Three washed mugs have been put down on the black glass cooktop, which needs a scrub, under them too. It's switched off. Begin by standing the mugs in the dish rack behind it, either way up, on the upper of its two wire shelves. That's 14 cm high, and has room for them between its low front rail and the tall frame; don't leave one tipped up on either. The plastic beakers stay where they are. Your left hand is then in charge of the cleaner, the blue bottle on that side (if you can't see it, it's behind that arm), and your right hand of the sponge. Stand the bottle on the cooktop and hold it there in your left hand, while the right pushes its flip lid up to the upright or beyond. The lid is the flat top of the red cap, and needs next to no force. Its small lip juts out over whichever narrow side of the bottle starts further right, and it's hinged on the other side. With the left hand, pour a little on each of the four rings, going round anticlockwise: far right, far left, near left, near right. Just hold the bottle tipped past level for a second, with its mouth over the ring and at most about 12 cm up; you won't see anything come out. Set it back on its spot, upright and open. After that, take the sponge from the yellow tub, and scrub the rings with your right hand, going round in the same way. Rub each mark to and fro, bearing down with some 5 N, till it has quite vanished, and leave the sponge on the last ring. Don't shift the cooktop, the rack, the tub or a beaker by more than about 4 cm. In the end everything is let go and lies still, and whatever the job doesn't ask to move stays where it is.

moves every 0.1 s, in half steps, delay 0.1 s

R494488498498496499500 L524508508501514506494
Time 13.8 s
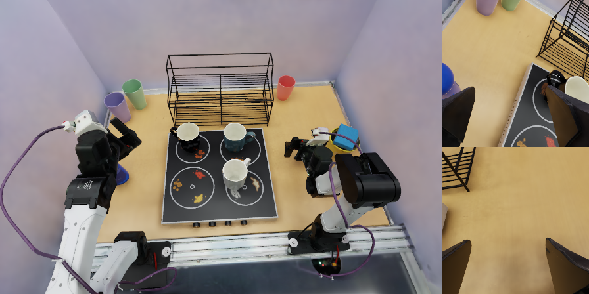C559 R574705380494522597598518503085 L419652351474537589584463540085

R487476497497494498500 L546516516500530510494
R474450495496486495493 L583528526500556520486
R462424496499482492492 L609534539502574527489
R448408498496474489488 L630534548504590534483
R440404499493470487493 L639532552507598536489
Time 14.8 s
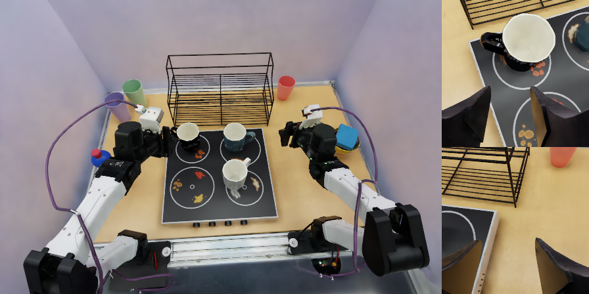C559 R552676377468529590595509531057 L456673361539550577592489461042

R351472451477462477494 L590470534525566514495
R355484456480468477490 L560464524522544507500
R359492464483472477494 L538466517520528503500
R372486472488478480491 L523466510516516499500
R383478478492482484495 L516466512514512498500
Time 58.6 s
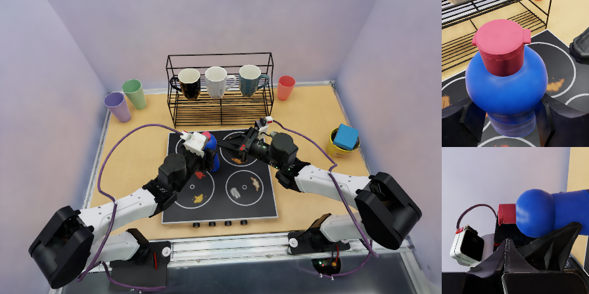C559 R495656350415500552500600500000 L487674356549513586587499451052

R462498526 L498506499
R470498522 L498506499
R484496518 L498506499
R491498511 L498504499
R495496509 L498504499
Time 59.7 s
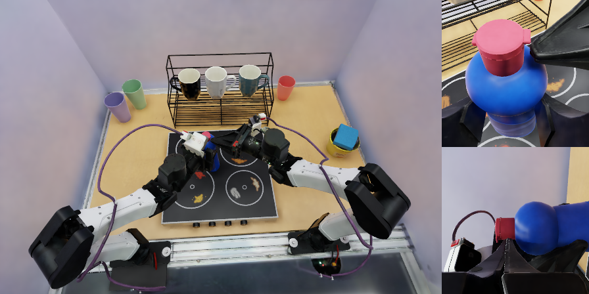C559 R491656353414501552500600499000 L487674356549513586587499451052

L498504499
L498504499
L498504499
L498504499
R500496500 L498504499
R499490502 L498504499
R499486502 L500504500
R499484502 L500504500
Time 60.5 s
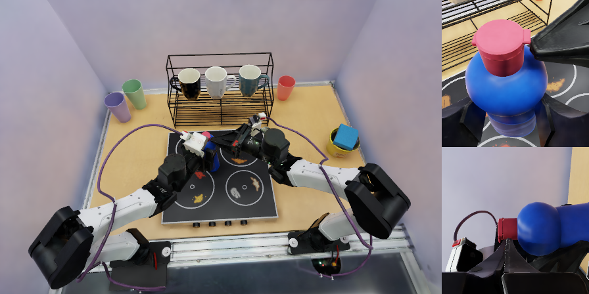C559 R490655354415499552499600500000 L487674356549513586587499451052

R500492500 L500504500
hold
L500504500
L501504498
hold
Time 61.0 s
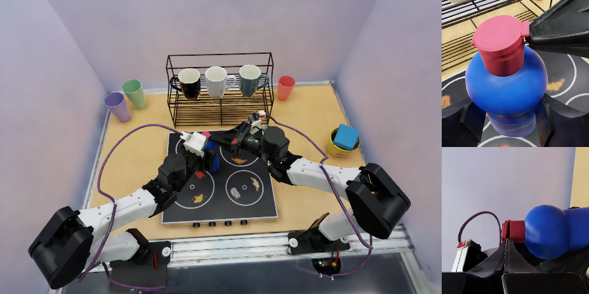C559 R490654354414499552499600500000 L487674356549513586587499451052

R502498497 L501504498
R502494497
R502492497
R501492498
R501496498
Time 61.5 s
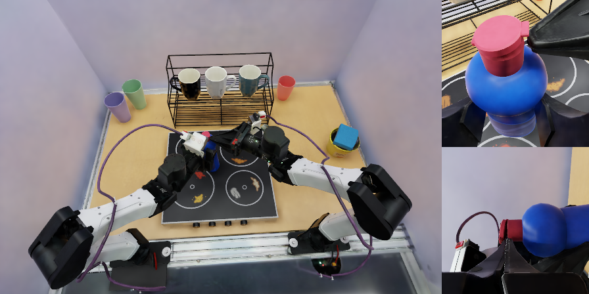C559 R490654354415501552500600499000 L487674356549513586587499451052

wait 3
R494500505
R487498507
R480494512
R476494514
R473502519
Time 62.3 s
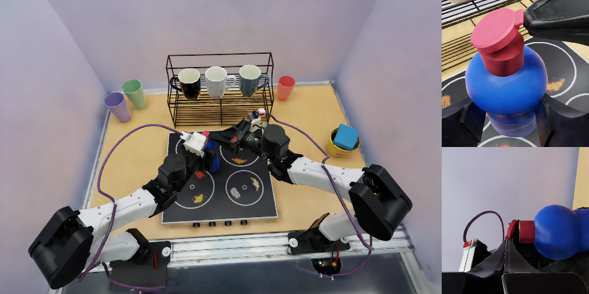C559 R489649354414497551498600502000 L487674356549513586587499451052

R470510522494502495500
R466516524494502495500
R464520527494502495500
R473526522494502495500
R482528517492502494500
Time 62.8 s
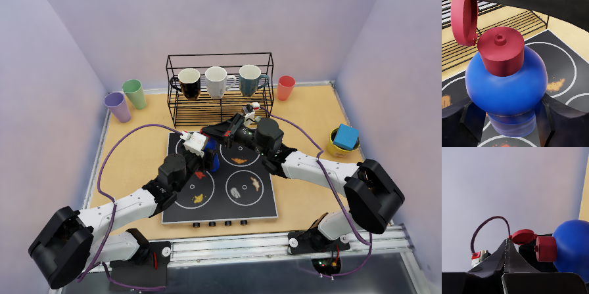C559 R483646357414496551497600503000 L487674356549513586587499451052

R491530511493502492500
R493526509495502494500
R493524509495502496500
R494524508495502496500
R494522508
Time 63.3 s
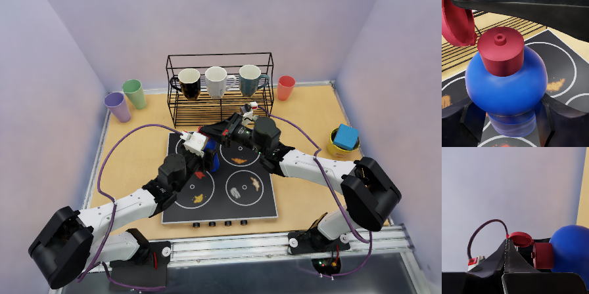C559 R483648358415498552499600501000 L487674356549513586587499451052

R496514505
R499506502
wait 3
R522498484
R549496470
R592494443
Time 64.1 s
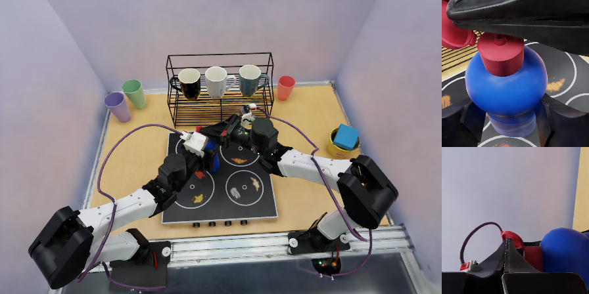C559 R483650358415500552500600500000 L487674356549513586587499451052

R631494419
R651494432499504489500
R651502452496506479500
R638522478491508463500 L500476500
R630554492484510449500 L500452500
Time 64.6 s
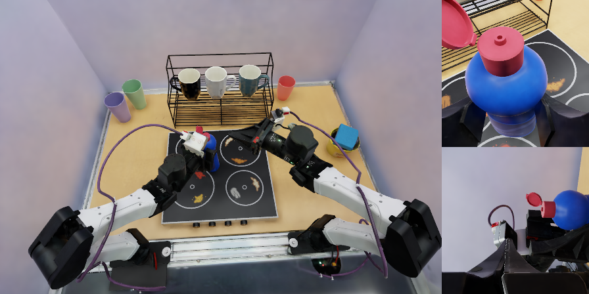C559 R511640349419497559501600507000 L487674356549513586587499451052

R625570498477510442500 L504414508501500511490
R628556498478510440500 L509376517504498521490
R637540493481510440500 L522390537514496544490
R642536486482508438500 L531404554526494561490
R653538482480510434500 L536436571532492576490
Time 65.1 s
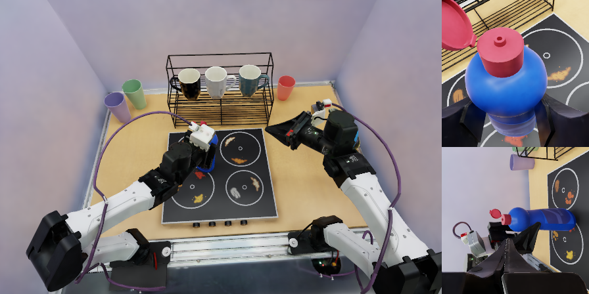C559 R539643355436526572534594496000 L488669358544531585585518450052

R660542482479510433500 L533460579534490587490
R663550485476510433514 L528452582538490588490
R665550483476510433506 L528432588545490583490
R658562486477510432512 L527428586546492584490
R655570493479512428500 L528428585548496582490
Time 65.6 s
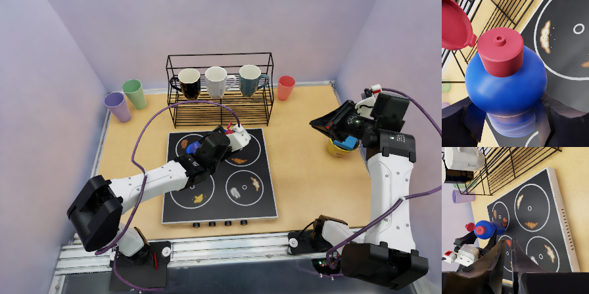C559 R574645359467553578567571480006 L494681368520548586553568449052

R646594507480518424529 L527430576546506581490
R647608520483524421523 L526432568544514580490
R636620530487526419539 L526432561544522577490
R635634538490530421525 L532428560544528574490
R622624541492530428534 L536422555544530564490
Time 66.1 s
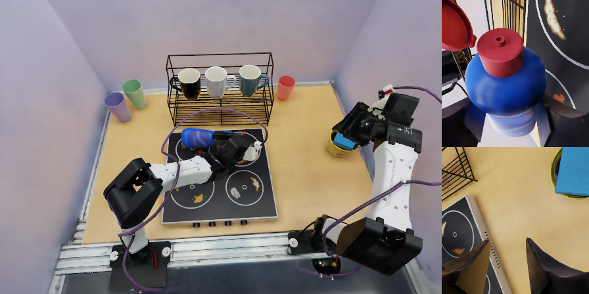C559 R599664362505568573587533463058 L495690375505549587492587451052

R614604545497528432519 L535424550542530557490
R598572540503524441521 L530424543538524542490
R581552532505522451510 L525428537536518533490
R555526520507516468507 L521424534533508513490
R534512511506510479500 L520420530531502496490
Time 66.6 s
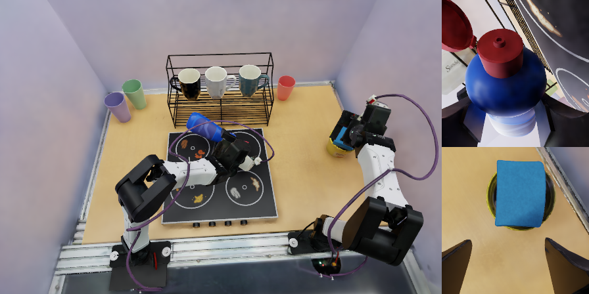C559 R614679369535563569588503452084 L498692379506547588449578463052

R520508503503506490500 L516416528529496485490
R510514497 L514416524529494479490
R505520494 L514418524529494479490
R503520492 L514418524527492478490
R501520493 L513422523526492477490
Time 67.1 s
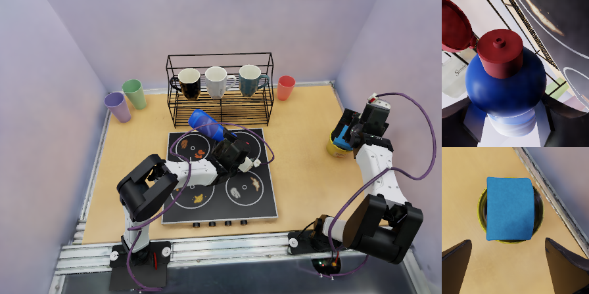C559 R615679370539561569587500451084 L499690380505543590448578465052

R501516493 L512430520523494477490
R501510496 L515438517519496479490
L513450513516498482490
L511464509510500487490
L505478504506502492490
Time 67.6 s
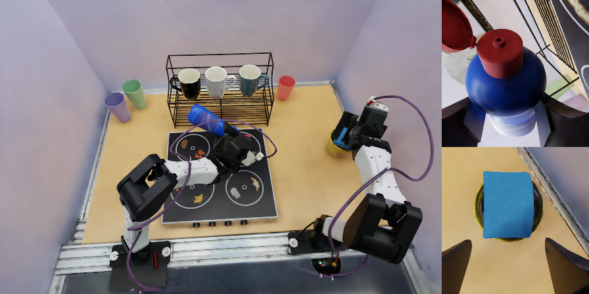C559 R615681369539562568587500450084 L500683382506535593455584471052

L504488501
L503494500
L502496497
hold
hold
hold
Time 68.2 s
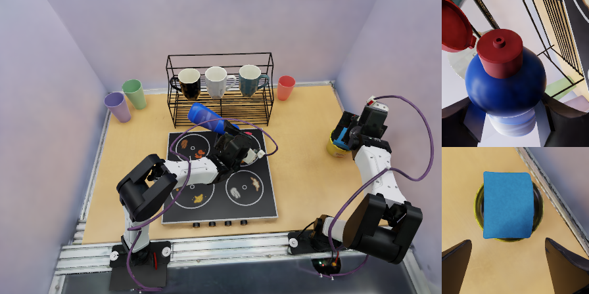C559 R615681369539562568587500450084 L500681382506533594456586473052

L501504498
L501508498
L501510498
L500510497
L498510499
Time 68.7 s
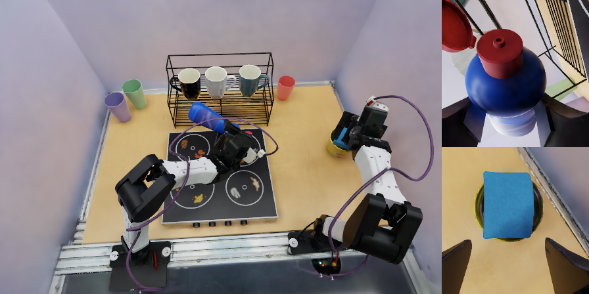C559 R615681369539562568587500450084 L501681382508533594457586473052

L498508499
L497508498
L487506497497494488490
L476506499495490474490
L453502502492482448490
L432498503492476425490
L393496508491474417490
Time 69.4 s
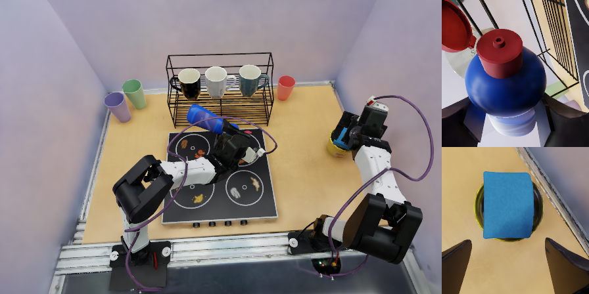C559 R615681369539562568587500450084 L495680382509534594476592469052

L366500510489476416490
L347508511494488442490
L345510514499500466490
L371516514505520509490
L399518513510536543490
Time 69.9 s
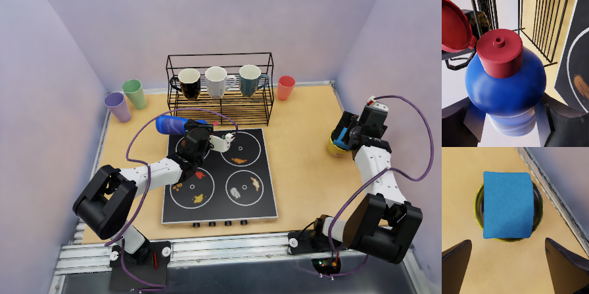C559 R615681369539562568587500450084 L461683383507537593499593463052

L441512515514544564490
L465502513516546571490
L486488515519540560490
L492480514520534549490
L500478513518524529490
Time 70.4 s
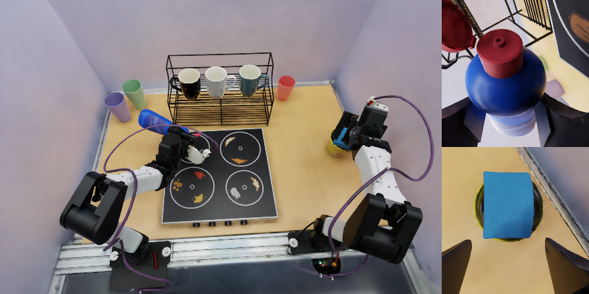C559 R615681369539562568587500450084 L452687383512539591461586468052

L503478512515516517490
L507480511511510506490
L507484508510506500490
L502486507508504499490
L502486507508502496490
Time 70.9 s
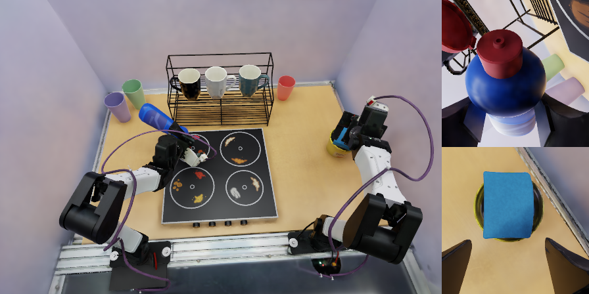C559 R615681369539562568587500450084 L452686384515537592453584474052

L501490506507502498490
L499494504
hold
L499504502
L502506491495496484490
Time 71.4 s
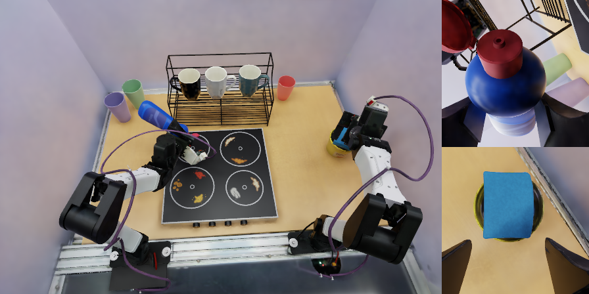C559 R615681369539562568587500450084 L452683385516533593454586478052

L503504480490492467490
L506500456484486439490
L512490436478480414490
L518492395476488416490
L525506363474500426490
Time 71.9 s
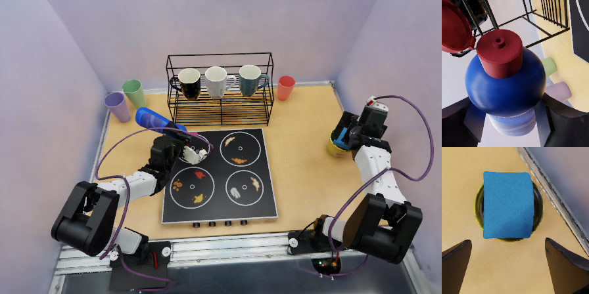C559 R615681369539562568587500450084 L452679378520529594483595474052

L525532353482520478490
L522550360490532525490
L520558396502536560490
L514558423507536579490
L507546452508528575490
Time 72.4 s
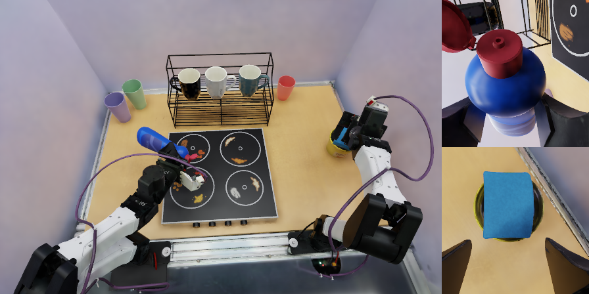C559 R615681369539562568587500450084 L456681353535528589473594481052

L506534466508524565490
L505526481503516545490
L504526488500510530490
L505526494494506521490
L504526495492504514490
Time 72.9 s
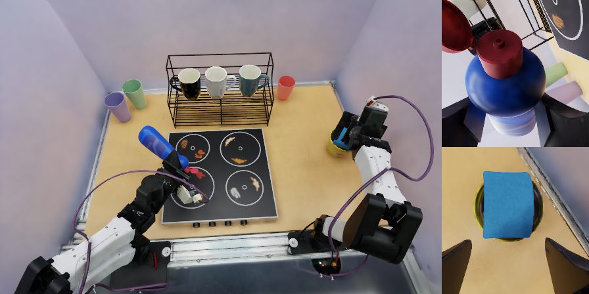C559 R615681369539562568587500450084 L456681350536530588453588490052

L504522495493502509490
L504522495491502508490
L504522495492500507490
L502518497492500504490
L498512499
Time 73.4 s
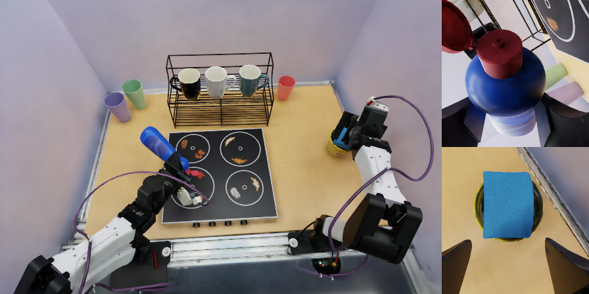C559 R615681369539562568587500450084 L457684349537534586449585488052

L496502502
L510494503494496485490
L526488502488494470490
L555482504476488443490
L578468507467484421490
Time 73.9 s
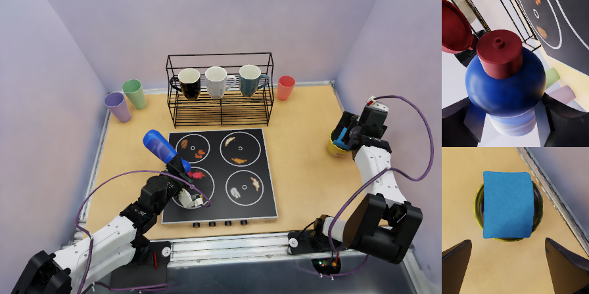C559 R615681369539562568587500450084 L460688348538539584454587481052

L617458512468488417490
L643458512467494421490
L665468512479510446490
L677464513494522462490
L660460515521534493490
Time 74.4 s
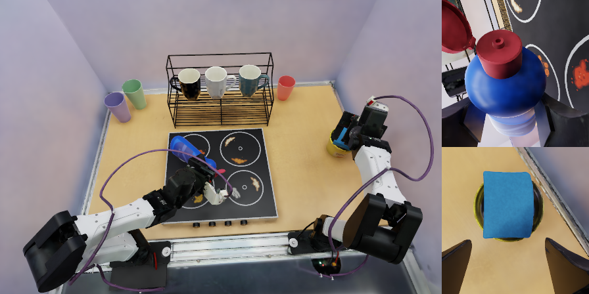C559 R615681369539562568587500450084 L487688348553543573478590463052

L645458516543544516490
L616454514556546528490
L597450515563546536490
L577446512558540530490
L564442512551534522490
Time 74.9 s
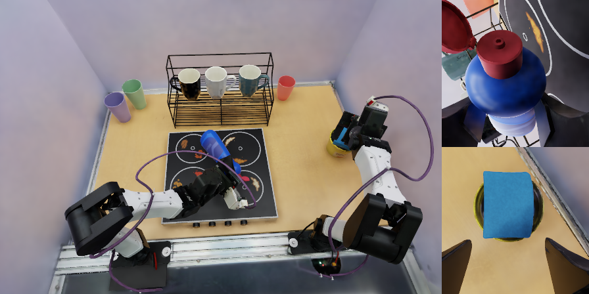C559 R615681369539562568587500450084 L507691349562542566450586492052

L548442510537524508490
L537448508526516500490
L528450506516510492490
L524454506513506490490
L522456507510504487490
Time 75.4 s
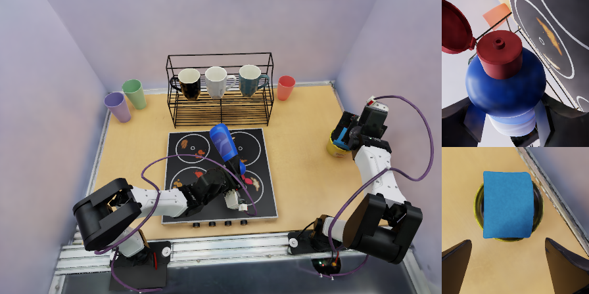C559 R615681369539562568587500450084 L510690350564541565444583503052

L522458507510504487490
L521462506510504487490
L513474503506502492490
L506490499
hold
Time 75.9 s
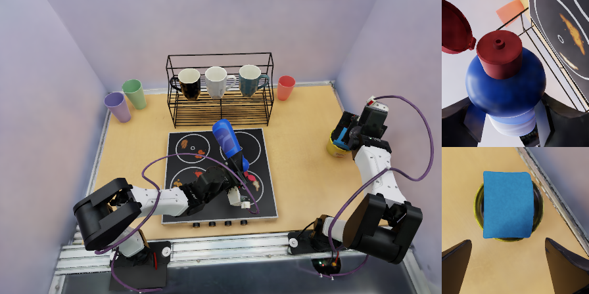C559 R615681369539562568587500450084 L512684350567534566448585508052

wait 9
L487490500497492488490
L474478500495486474490
L453454499493472447490
L430434499492458425490
L410416499490448409490
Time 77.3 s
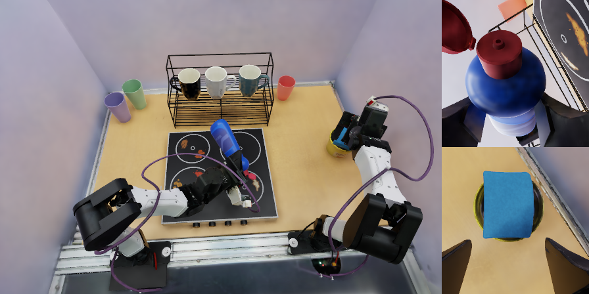C559 R615681369539562568587500450084 L509682350566527570460591502052

L403400501490442399490
L385404502490438391490
L369422500489436390490
L342454494488436392490
L328478491486438393490
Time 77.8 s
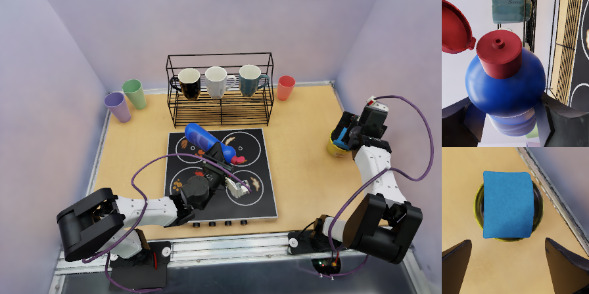C559 R615681369539562568587500450084 L493667350545498589517598494052

L320492487486440393490
L319498486486440393490
L319502489486440393490
L324512485487442396490
L340530485484446407490
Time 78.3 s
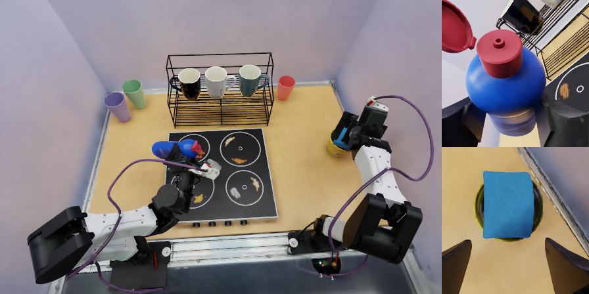C559 R615681369539562568587500450084 L461659348503484599575566508052

L354550486478452420490
L375566489475460435490
L388570491471466442490
L392566495474472449490
L391560497475476450490
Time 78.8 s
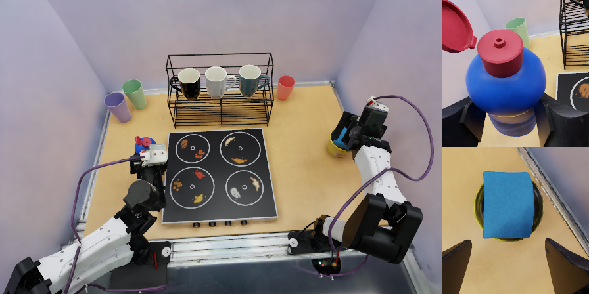C559 R615681369539562568587500450084 L432659345467494594591523533052

L399564500478486460490
L414566504477496467490
L430564512480506474490
L439556516483512477490
L438544521489516479490
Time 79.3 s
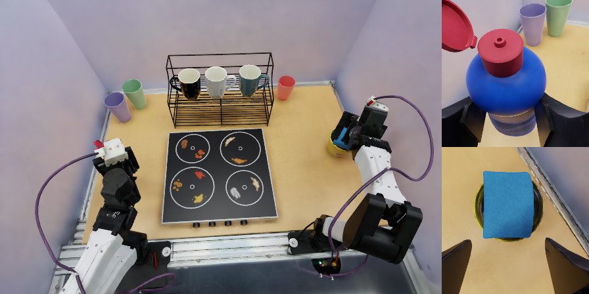C559 R615681369539562568587500451084 L408665344451507587587508549052

L438534525493516479490
L444550527496518482490
L454560530501518483490
L484562528509520489490
L505570519511518493490
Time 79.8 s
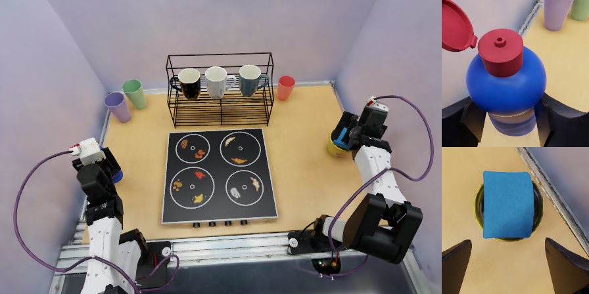C559 R615681369539562568587500451084 L391677346451519585587504549052

L517556513511514496490
L514538511512510497490
L508512509514506498490
L508510503510504497490
L508510499506502495490
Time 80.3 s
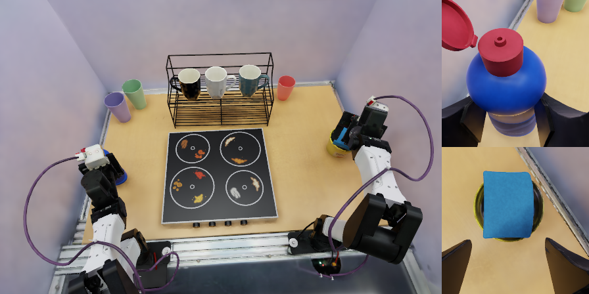C559 R615681369539562568587500451084 L393684348456516588590503544052

L507512498504502495490
L507514498504502495490
L505516496504502495490
L505514496502502494490
L504510498
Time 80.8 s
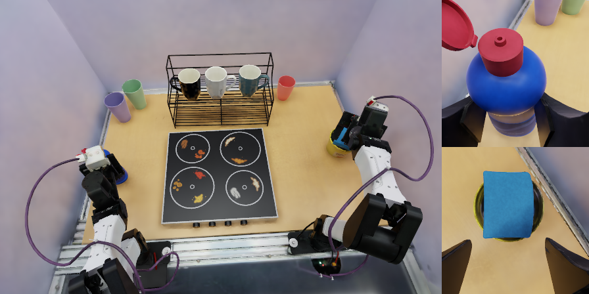C559 R615681369539562568587500451084 L393684349457514589590501543052

L501510498
L500510497
L500510497
L500510497
L500510497
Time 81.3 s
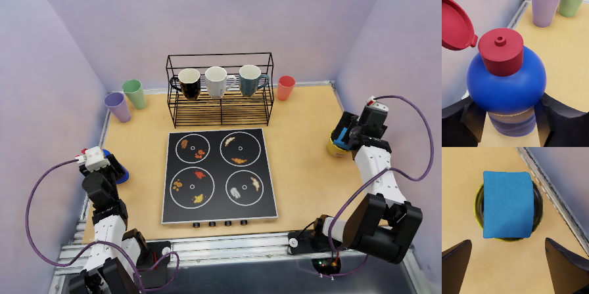C559 R615681369539562568587500451084 L394684349457514589590500543052

L500510497
L500510497
L500510497
L500510497
L500508497496500499533
L500508497496500499533
L500508497496498499531
L501510498
